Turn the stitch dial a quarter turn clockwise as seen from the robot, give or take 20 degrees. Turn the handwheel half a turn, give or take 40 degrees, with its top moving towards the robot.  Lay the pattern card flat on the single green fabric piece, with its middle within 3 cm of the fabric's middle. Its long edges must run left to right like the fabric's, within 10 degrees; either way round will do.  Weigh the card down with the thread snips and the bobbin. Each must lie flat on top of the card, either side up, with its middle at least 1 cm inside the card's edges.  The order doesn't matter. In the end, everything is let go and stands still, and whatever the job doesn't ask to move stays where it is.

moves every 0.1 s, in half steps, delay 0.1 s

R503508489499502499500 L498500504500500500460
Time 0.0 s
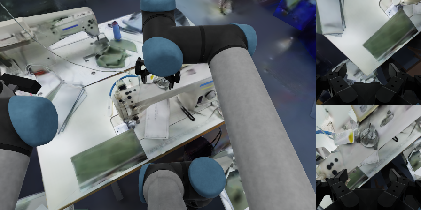C558 R500628350500600501597500474085 L411626304500600501597501475085

R505516476497504497500 L496500507500500497460
R513540444495512491500 L491500517500500494460
R521562412493518487500 L485502525500500492490
R530596382491528481460 L476504539502500487464
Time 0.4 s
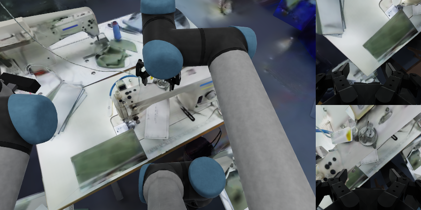C558 R501630346502600500596498471085 L411626305501600502597499475058

R536622363489536477460 L467506550503500486480
R534656370489550477460 L453508563505500482493
R530680382491562478490 L441510574508500479493
R516700414493578484460 L426516580509500478500
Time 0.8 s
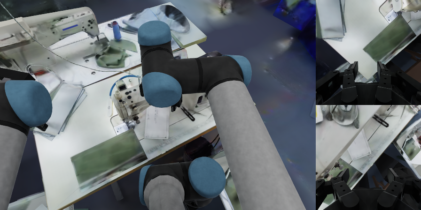C558 R504645331510599495589488456064 L406626311507600503596494474038

R504714439498590489470 L415520582512500478500
R490710466503608494484 L407524579515500478500
R478706482507622499489 L401526576515500478500
R467674509517634506493 L404526565515500481500
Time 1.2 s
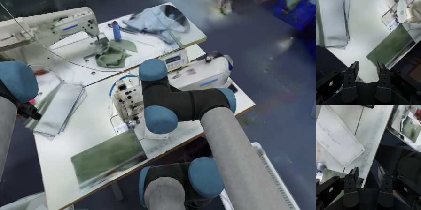C558 R505669326511599490565485425036 L397628321517598508596486474038

R461646531524642511500 L407526556515500484500
R462626538525624512500 L419524545512500486500
R468616538522606512500 L429522536510500490500
R478598526515572510500 L447518525507500493500
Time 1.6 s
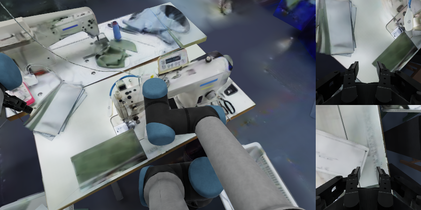C558 R500687330503600496516496401034 L386631328523596514594481473038

R487582512508544506500 L460514518506500495500
R494556503504524504500 L474510510
R497536497501512501500 L484506507
R500522494 L491504503
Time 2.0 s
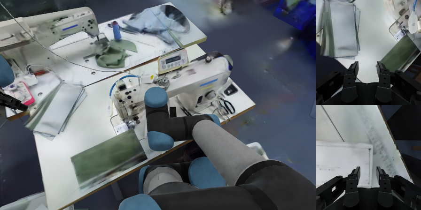C558 R498695332500600500498500400034 L382632330525595516594480472038

R500512494 L496504501
R500508494 L497504500
R500506494
R500504494
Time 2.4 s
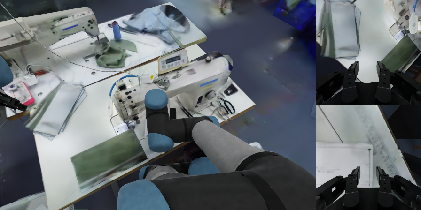C558 R498697332500600500497500400034 L381632330525595517594480472038

R500504494
hold
hold
hold
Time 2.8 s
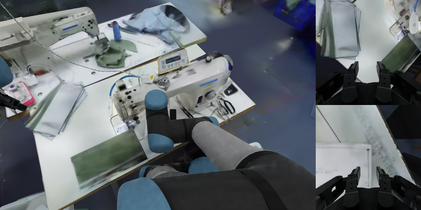C558 R498697331500600500497500400034 L381633330525595517594480472038

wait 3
R500502500
R500504500
R500506500
R499506499500502500500
R499508499
R499508499
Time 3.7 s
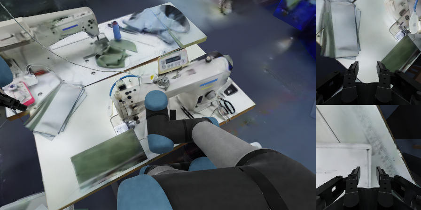C558 R498698331500600500496500400034 L381633330525595517594480472038

R499508499
R500508497
R500508497
R500508497
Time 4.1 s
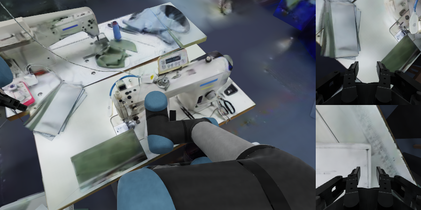C558 R498699331500600500496500400034 L381633330525595516594480472038

R499506499
R499506499
R499506499
R500506500
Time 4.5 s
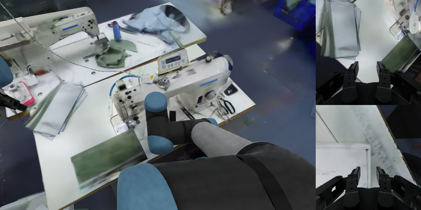C558 R498699331500600500496500400034 L381633330525595516594480472038

R500506500
R500506500
R500506500
R500506500
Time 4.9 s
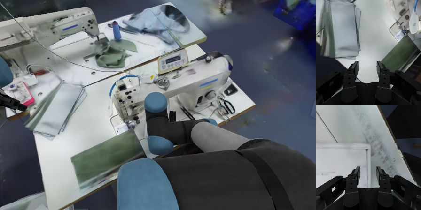C558 R498700331500600500496500400034 L381633330525595516594480472038

R501506499
R501506499
R501506499
R500506500
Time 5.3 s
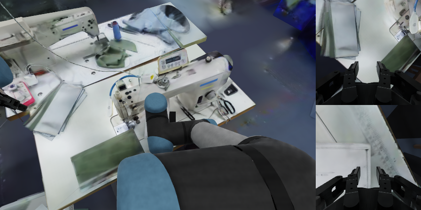C558 R498701331500600500496500400034 L381633330525595516594480472038

R500506500
R500500500
hold
hold
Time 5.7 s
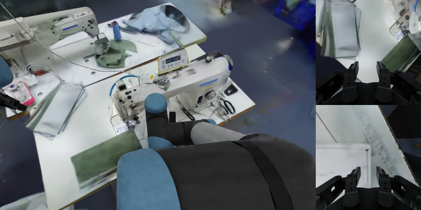C558 R498701331500600500496500400034 L381633330525595516594480472038

hold
R500500500500500500466
R500498500500500500466
R500498500500500500466
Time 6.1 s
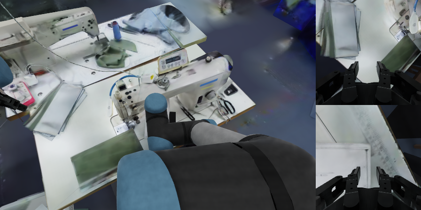C558 R498701331500600500496500400034 L381633330525595516594480472038

hold
R500500500500500500473
R500494494500500500482
R500500500
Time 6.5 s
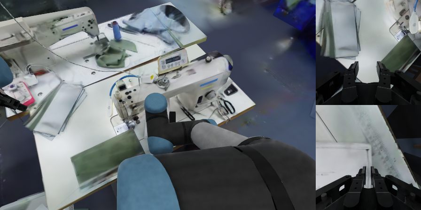C558 R498700331500600500496500400009 L381633330525595516594480472038

R500500500
hold
R500502500500500500514
hold
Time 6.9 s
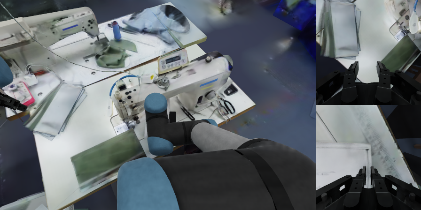C558 R498700331500600500496500400009 L381633330525595516594480472038

hold
R500492497500500500491
R500482494500500500490
R499456484500500500477
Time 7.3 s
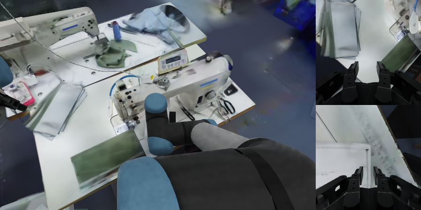C558 R498700331500600500496500400023 L381633330525595516594480472038

R499432476500500500477
R498402469500500500484
R497378465500500500491
R498354466500500500491
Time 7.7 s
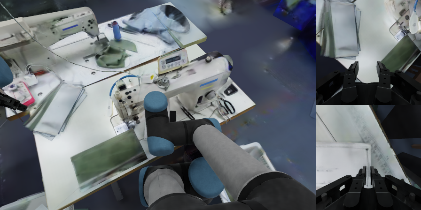C558 R498692327500600500496500400009 L381633330525595516594480472038

R498336466500500500491
R500316473
R501300480
R498298486501504501491
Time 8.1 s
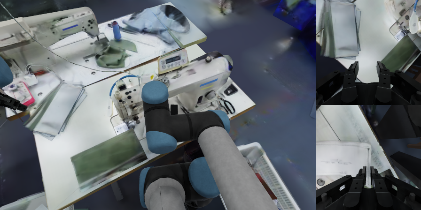C558 R498673324500600499496499400009 L381633330525595516594480472038

R496300490501506501491
R484332485501520501491
R474362481500534500491
R453406470500558500491
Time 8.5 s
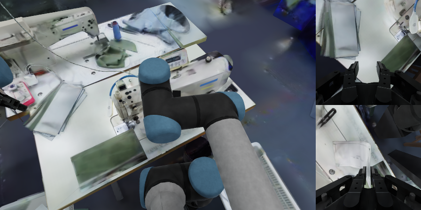C558 R497651323500600500491500400009 L381633330525595516594480472038

R435442462500578500491
R421470456500596500491
R411488452500608500491
R404498447500614500491
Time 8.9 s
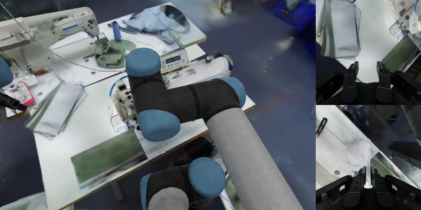C558 R489644318500600499459499409009 L381633330525595516594480472038

R400502446501618499491
R389512451501608499491
R377520456501596499491
R354538469501570501491
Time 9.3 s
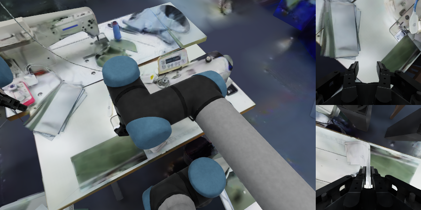C558 R477646312500600499423500436009 L381633330525595516594480472038

R334552477501546501491
R324572475501526501491
R320590468501514501491
R328606453500506500491
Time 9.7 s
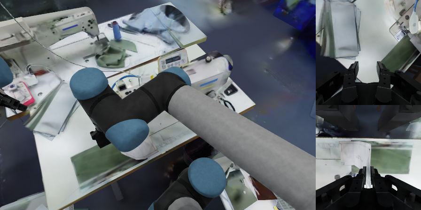C558 R458653309500600500412500452009 L381633330525595516594480472038

R334618439
R344628432
R351632428
R364636430
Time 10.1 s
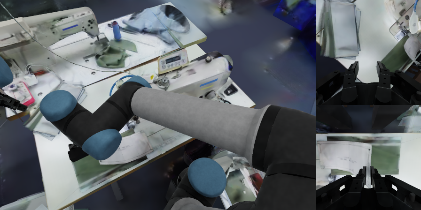C558 R438667303501600499412500453009 L381633330525595516594480472038

R375638433
R394634443
R411628452
R429616462
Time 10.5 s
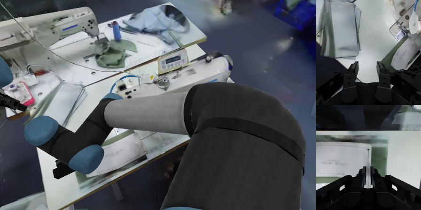C558 R426682296501600499412500453009 L381633330525595516594480472038

R444604473
R461584482
R473566489
R483544494
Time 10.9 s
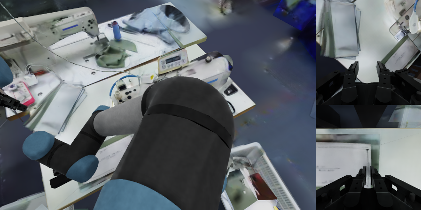C558 R418696292501600499412500453009 L381633330525595516594480472038

R489526497
R493514498
R496506498
hold
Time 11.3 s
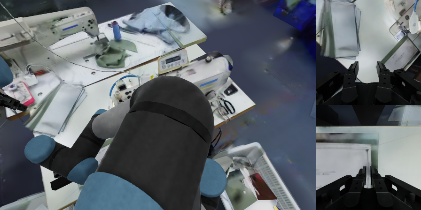C558 R417699291500600500412500453009 L381633330525595516594480472038

hold
hold
hold
hold
R499498501501500501535
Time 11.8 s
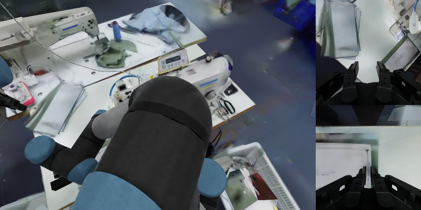C558 R417699291500600499412500453009 L381633330525595516594480472038

R499498501500500500535
R500498500500500500535
R501498501500500500535
R501498501500500500531
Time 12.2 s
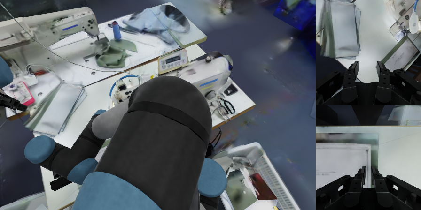C558 R417699291500600499412500453027 L381633330525595516594480472038

R501498501500500500517
hold
hold
hold
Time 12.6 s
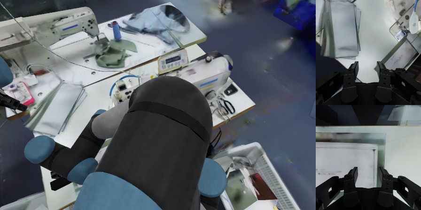C558 R417699291500600500412500453044 L381633330525595516594480472038

hold
hold
hold
hold
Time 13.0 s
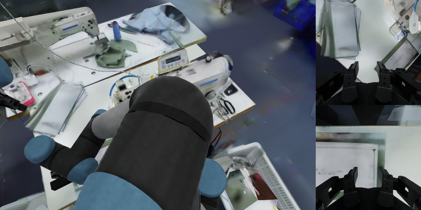C558 R417699291500600500412500453044 L381633330525595516594480472038

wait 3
R501490499
R503478500
R520464506
R534452512500500497500
R571458524497502494494
